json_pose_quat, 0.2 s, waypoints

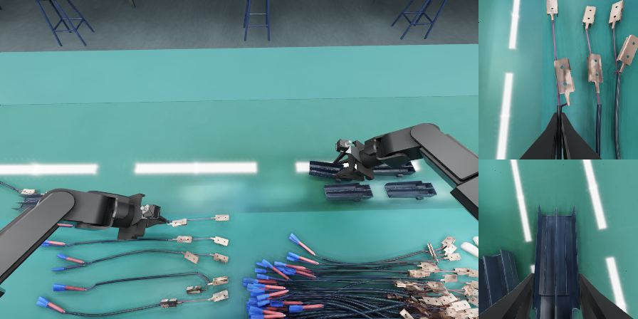R 522 -277 29, 10 49 -87, 98 -20 0, 46. L 361 236 45, 7 -58 -81, -100 0 -9, 5. Base. Camera 219 26 617, 50 0 -87, 0 -100 0
{"right": {"position": [0.522, -0.277, 0.029], "rotation": [0.164, -0.747, -0.613, -0.199], "gripper": 0.046}, "left": {"position": [0.361, 0.236, 0.045], "rotation": [0.186, 0.662, -0.683, 0.245], "gripper": 0.005}, "base": [0.000, 0.000, 0.000]}

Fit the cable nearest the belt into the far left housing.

{"right": {"position": [0.524, -0.276, 0.032], "rotation": [0.164, -0.742, -0.618, -0.199], "gripper": 0.039}, "left": {"position": [0.359, 0.223, 0.066], "rotation": [0.190, 0.666, -0.683, 0.233], "gripper": 0.000}}
